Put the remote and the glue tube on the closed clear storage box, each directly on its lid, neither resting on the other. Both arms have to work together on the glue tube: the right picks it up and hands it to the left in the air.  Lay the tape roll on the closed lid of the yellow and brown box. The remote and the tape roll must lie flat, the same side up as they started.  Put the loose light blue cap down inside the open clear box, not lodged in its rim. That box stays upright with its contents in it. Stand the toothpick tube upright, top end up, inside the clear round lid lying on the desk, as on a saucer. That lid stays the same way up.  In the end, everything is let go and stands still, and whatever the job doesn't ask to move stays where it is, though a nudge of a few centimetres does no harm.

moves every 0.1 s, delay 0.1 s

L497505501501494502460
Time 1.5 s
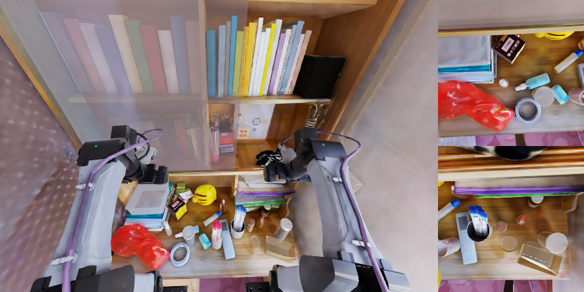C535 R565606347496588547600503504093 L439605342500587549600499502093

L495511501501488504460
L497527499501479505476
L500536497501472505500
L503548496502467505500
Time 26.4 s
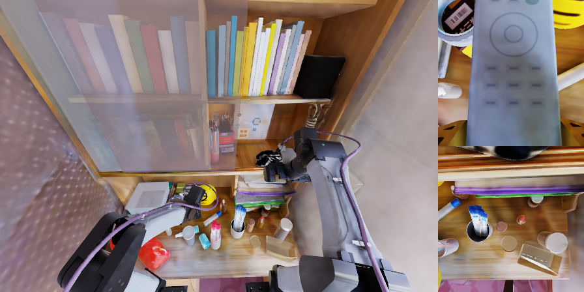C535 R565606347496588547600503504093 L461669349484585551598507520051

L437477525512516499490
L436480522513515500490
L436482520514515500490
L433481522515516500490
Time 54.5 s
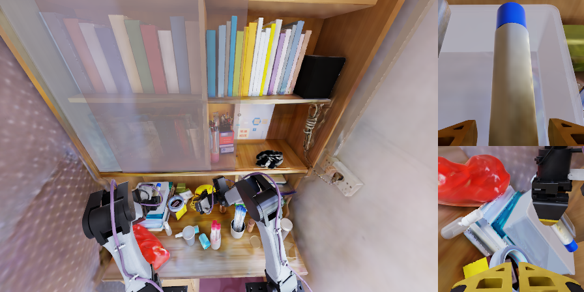C535 R468667355406531487467426559000 L411680374497558581600497506041

R500521506486516483500 L507488470497502497500
R503526509481521479500 L506483462497501497500
R504530506477525474500 L505480461497500497500
R505530505475528472500 L507484460496500497500
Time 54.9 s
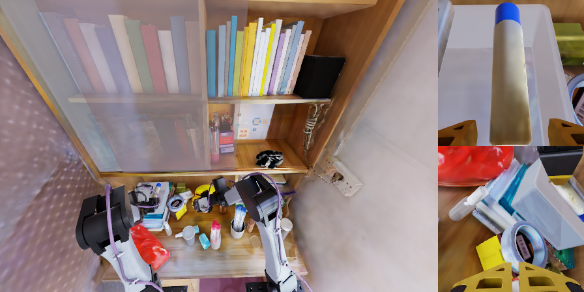C535 R470674359411546499468440573000 L411674367498557582600497505041

R506527504475530471500 L509485461494501496500
R507526503475531471500 L510485461494501496500
R511528500475533471500 L506481468496500498500
R513531496475534471500 L504482473498499500500
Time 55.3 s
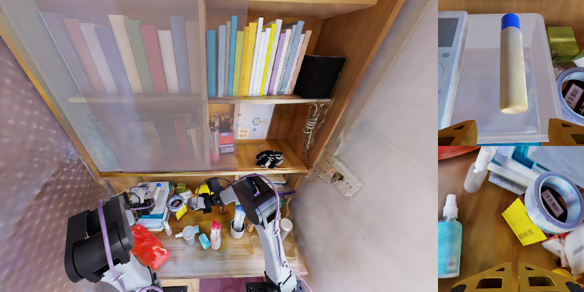C535 R471682361428569509478465591000 L411665359497557582600498505041

R517533493475535472500 L505493480497499499500
R519534490475536473500 L506503484496499497500
R521537487474537473500 L507510485495499496500
R524542483473537473500 L506510486496499496500
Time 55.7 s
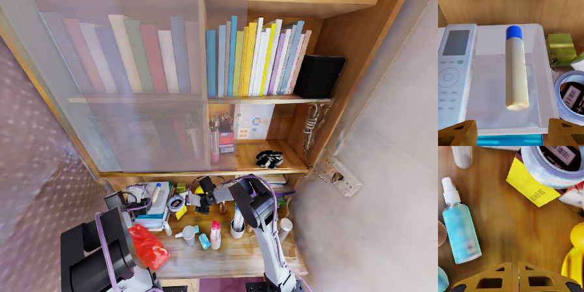C535 R474685361448584515503485599000 L411661358495556583600500506041

R525544478472537473500 L506508487496499497500
R527543474472536474500 L505508488497499497500
R527540472472536475500 L505505491497499498500
R527537470472535476500 L502502494
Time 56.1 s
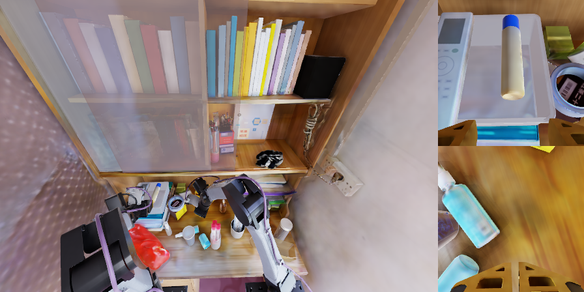C535 R478694359470595508535503593000 L412663355496558581600498506041

R528534471470535480500 L501500498
R529531471468536483500
R529531474470533486500
R528532477472530489500
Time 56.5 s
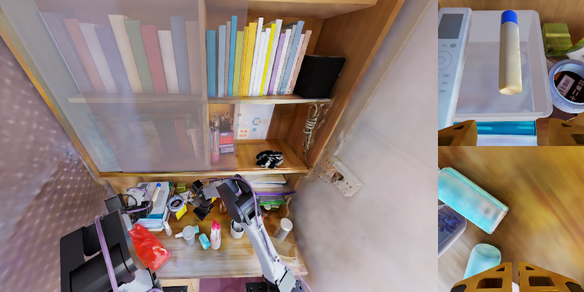C535 R482701355482598494564516575000 L412663354496559581600497506041

R526533477478522491500
R522534476483514493500
R514526476488507494500
R511520477490503495500
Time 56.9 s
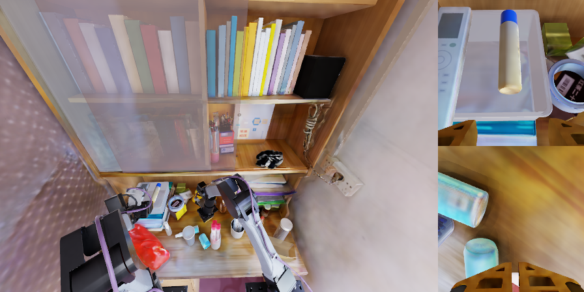C535 R487707354484598486577521561000 L412663354497559581600497506041

R510517479491502496500
R509517480491501496500
R509517480491501496500
R509516480492501496500
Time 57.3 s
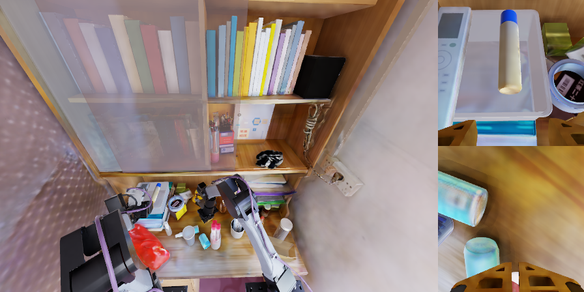C535 R487707354484598484577522560000 L412663354497559581600497506041

R509514482493501496500
R507508486494501497500
R503503493497500498500
R502500496
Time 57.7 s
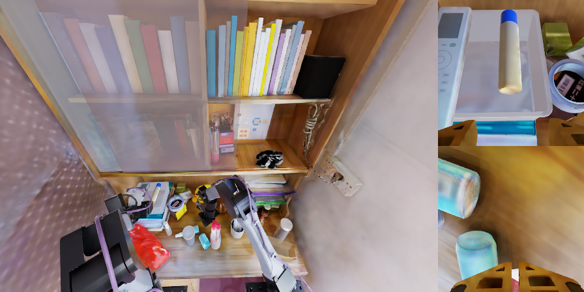C535 R489711350487597480578523558000 L412663354496559581600497506041

R501499497
R501499499
hold
hold
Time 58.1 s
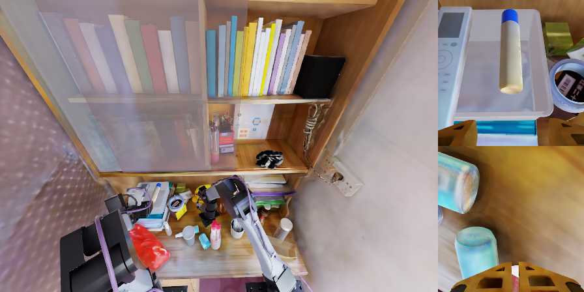C535 R490711349488597478579523557000 L412663354496559581600497507041

hold
R499499502
R499499502
R499499502
R499499502
R499499502
R500506502501500499500
R501513502501499497500
R502518494496499497500
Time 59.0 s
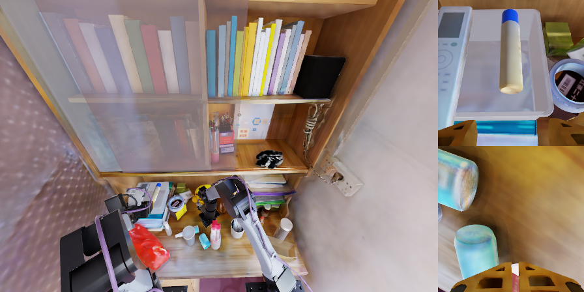C535 R490712349488597477579523557000 L412663354496559581600497507041

R503520486493498497500
R501517481490497499500
R498514478489496502500
R493508480488496505500
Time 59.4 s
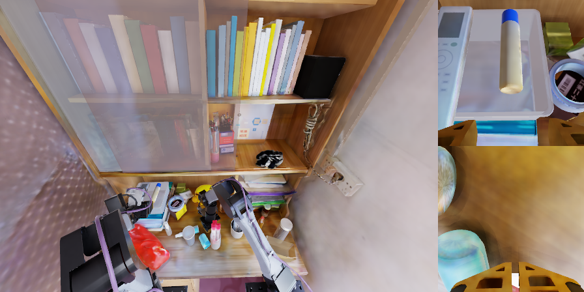C535 R492719345491595470580525555000 L412663354496559581600497507041

R491503481488494507500
R490499483488494509500
R490496483488494509500
R492496482488494509500
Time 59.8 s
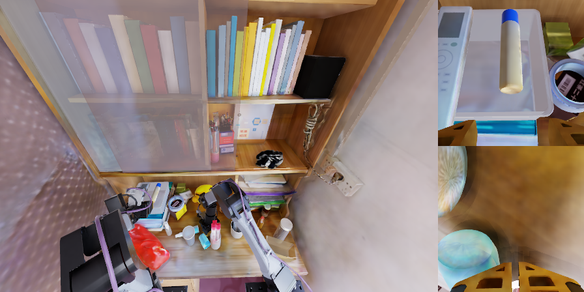C535 R490720341487591460576535554000 L412663354496559581600497507041

R493496482488494509500
R493496482488494509500
R493496482488494509500
R493496483488493509500
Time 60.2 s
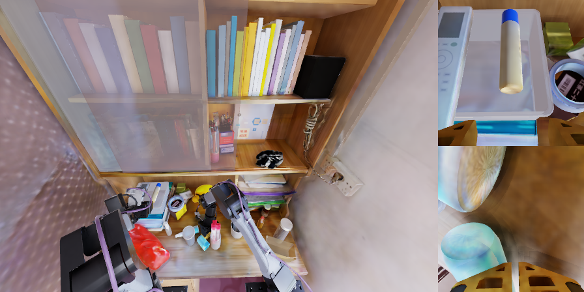C535 R487721338483585451571545554000 L412663354496559581600497507041

R494496483488493509500
R495498485490494508500
R496500487492494506500
R497499490494496505500
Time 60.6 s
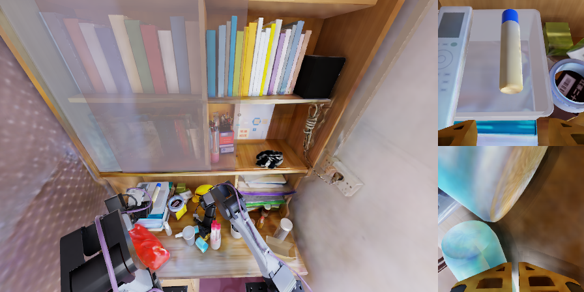C535 R486721336480581444566553553000 L412663354496559581600497507041

R498498492495497504500
R499496492496497503500
R499496493497498502500
R499497494497498502500
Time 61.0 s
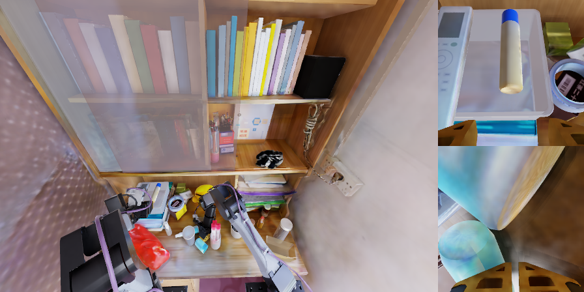C535 R486722335480579442564555553000 L412663354496559581600498507041

R499497494497498502500
R499497495497498501500
R500498496
R500499497
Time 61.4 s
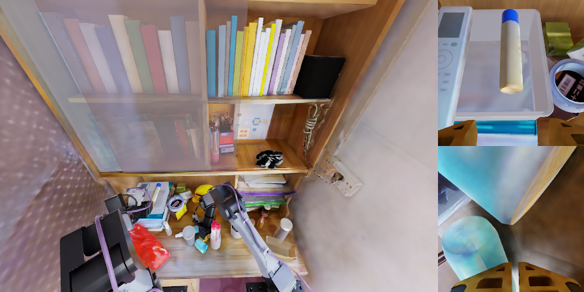C535 R485721334480578440563557553000 L412663354496559581600498507041

R500500498
hold
hold
hold
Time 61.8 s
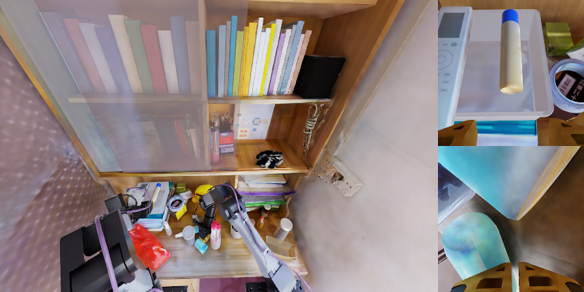C535 R486721334480577439563558552000 L412663354496559581600498507041

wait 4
R496498497498503502500
R492497493494506504500
R492497492494506504500
R495499492494506502500
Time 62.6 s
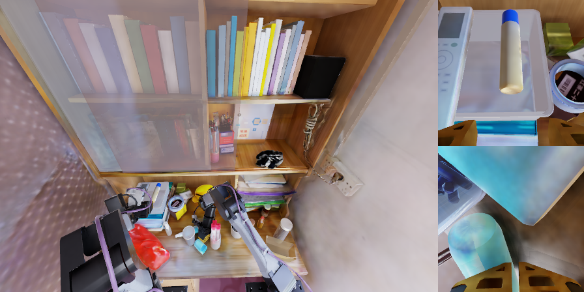C535 R484720333476575438562561550000 L412663354496559581600498507041

R498501494496504501500
R500502495497504500500
R501502495498503499500
R501502496498503499500
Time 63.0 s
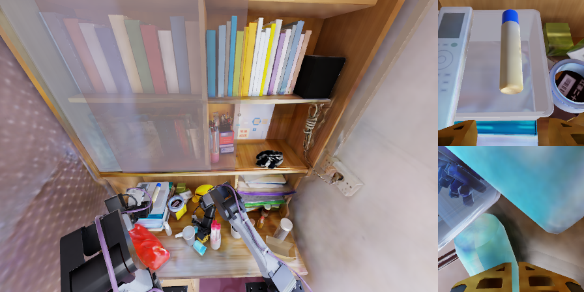C535 R483720332474573437561563547000 L412663354496559581600498507041

R502502496498502499500
R501502497
R501502499
R500502500
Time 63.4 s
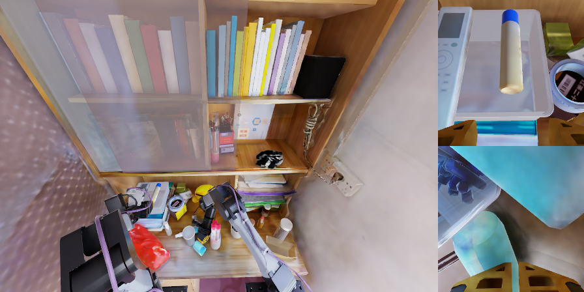C535 R483720331474572436563564545000 L412663354496559581600498507041

R500502501
R500502501
hold
hold
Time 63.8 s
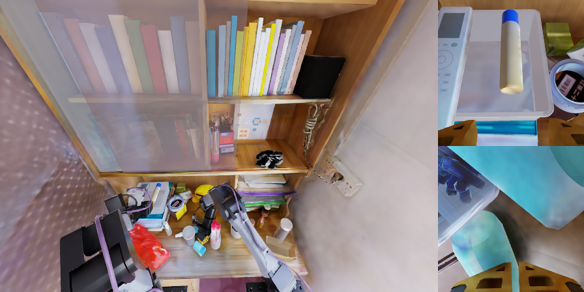C535 R483720331473572436563564545000 L412663354496559581600498507041

hold
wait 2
R503501508506500497500
R506501515512500493500
R508498521516500490500
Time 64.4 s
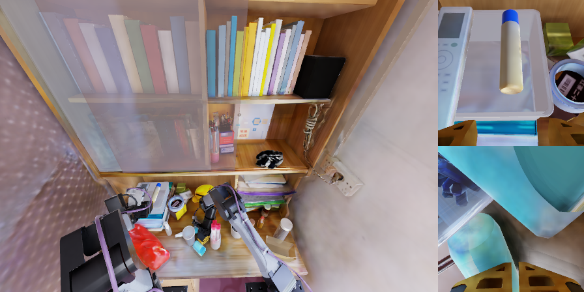C535 R484722331474573437564562545000 L412663354496559581600498507041

R508491527520500489500
R506484532522499490500
R507481534524498489500
R504470537520498492500
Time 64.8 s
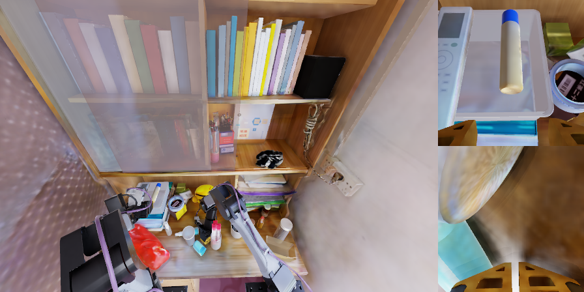C535 R488722334483582446571549551000 L412663354496559581600498507041

R502461539518498493500
R497463538517498496500
R495466536516499498500
R495471529513499499500
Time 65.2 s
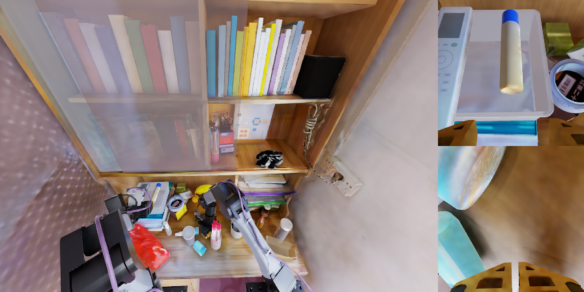C535 R489718340488588455572539557000 L412663354496559581600498507041

R495475523510500500500
R495477521509500500500
R495477520509500501500
R495477520509500501500
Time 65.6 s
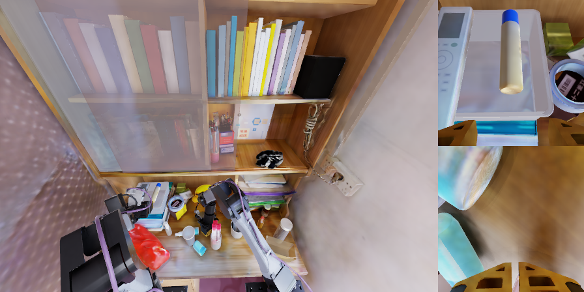C535 R489717341489589457572537558000 L412663354496559581600498507041

R494477520509500501500
R494479517507500501500
R496486512505500501500
R499494506
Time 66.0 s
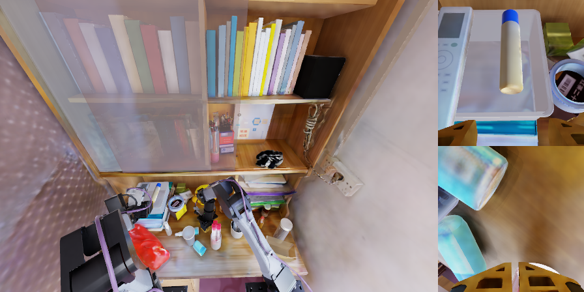C535 R487712346487592463572534561000 L412663354496559581600498507041

hold
hold
hold
hold
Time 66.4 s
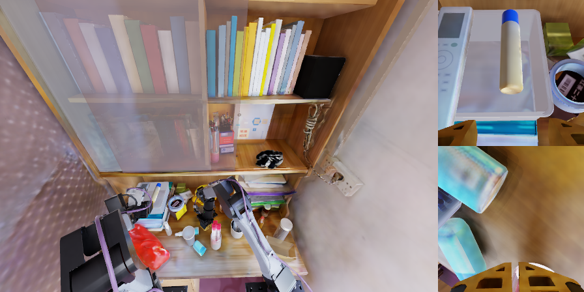C535 R487712346488593464572533561000 L412663354496559581600498507041

hold
R499497510507500499540
R498493521515500499540
R495481531525502501540
R492472539532503503523
R486463535537505504515
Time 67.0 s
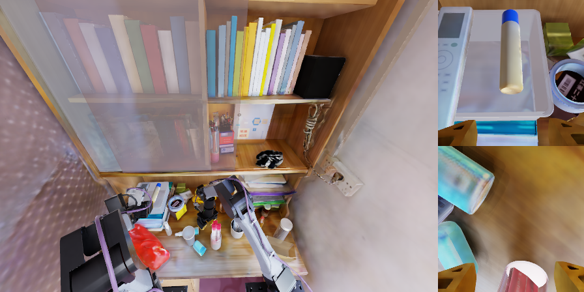C535 R489706351489597478573522564057 L412663354496559581600498507041

R479459531540505504500
R470457512539504504500
R462455499538504504500
R457462482536503507500
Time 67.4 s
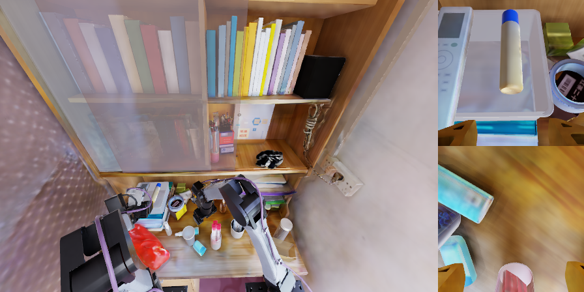C535 R483692351488599511573501568061 L412663354496559581600498507041

R456469472534503509500
R464484463532505512500
R469495461531507514500
R485511463529509515500
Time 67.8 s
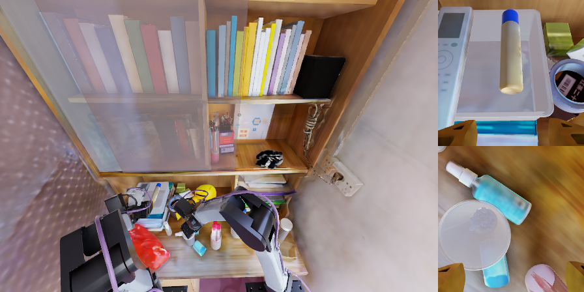C535 R474687333483592536571486569061 L412663354496559581600498507041

R495521467528510517500
R505524477526509518500
R508524485525508518500
R507526494521505516500
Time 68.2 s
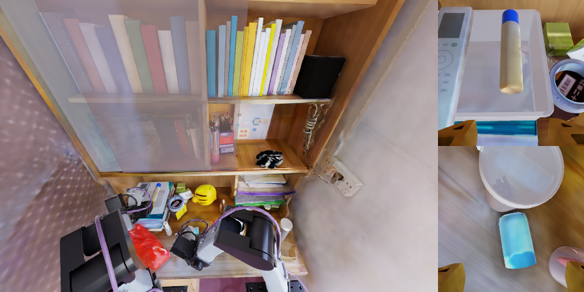C535 R478696319480583552572477565061 L412663354496559581600498507041

R509528498517503513500
R504525507513503511500
R499521512510502510500
R495517512507501509500
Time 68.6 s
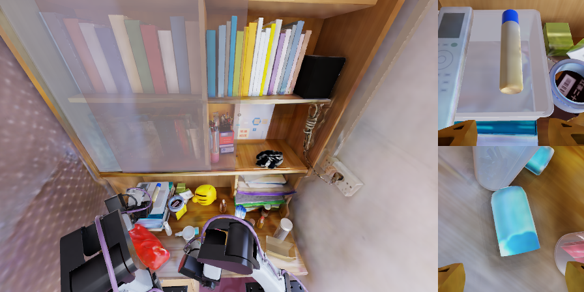C535 R484708316477575562574473561061 L412663354496559581600498507041

R498515509506500506500
R499509508505500504500
R500505507505500503500
R500502507505501503500
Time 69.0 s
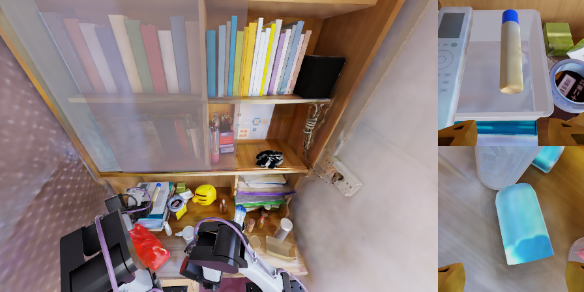C535 R483712317474574562575474561061 L412663354496559581600498507041

R500502506504501502500
R502502506504501502500
R502503506504501502500
R501501506504500502500
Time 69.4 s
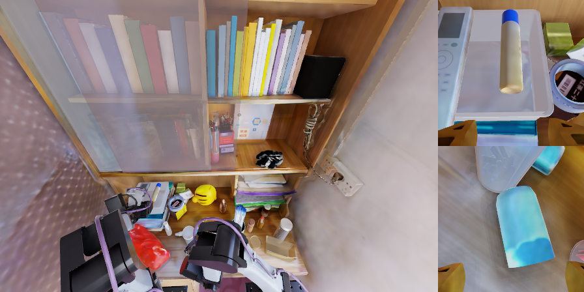C535 R483712317474573563575474561061 L412663354496559581600498507041

R500499504503500502500
R499497503502500502500
R499498501
hold
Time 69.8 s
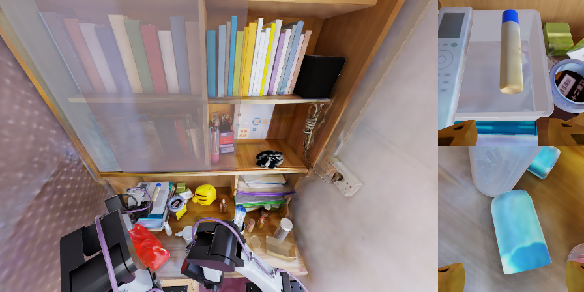C535 R483712319473571565576474560061 L412663354496559581600498507041

hold
R502501499
hold
hold
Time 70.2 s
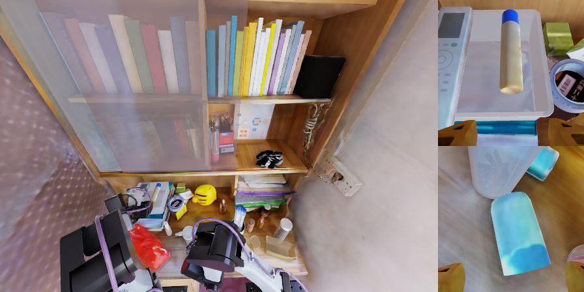C535 R483712319473571565576474560061 L412663354496559581600498507041

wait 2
R497503507503503502500
R493506514505505504500
R493511518506507505500
R490511519506507506500
